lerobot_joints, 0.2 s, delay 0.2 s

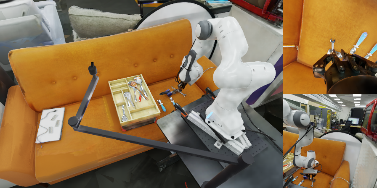R joints -22 71 0 -111 -23 179 -16, 446 -151 80, -4 -1 -100, -26 97 0, 28. Camera -259 655 1265, 55 -31 -78, -49 -87 0
{"j1.pos": -22.2, "j2.pos": 71.0, "j3.pos": 0.1, "j4.pos": -110.5, "j5.pos": -22.6, "j6.pos": 178.9, "j7.pos": -15.8, "grip.pos": 32}

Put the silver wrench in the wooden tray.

{"j1.pos": -24.4, "j2.pos": 71.1, "j3.pos": 1.1, "j4.pos": -108.2, "j5.pos": -23.8, "j6.pos": 175.4, "j7.pos": -18.8, "grip.pos": 32}
